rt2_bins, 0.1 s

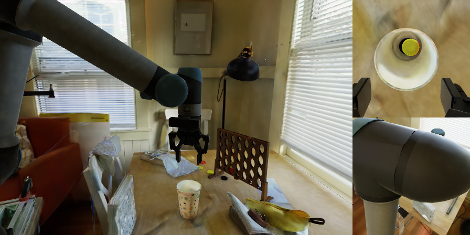R 578 50 212, -1 0 -100, -76 65 1, 60. Camera 278 -531 501, 39 89 -21, 92 -40 0

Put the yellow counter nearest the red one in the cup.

0 128 128 128 128 128 128 75
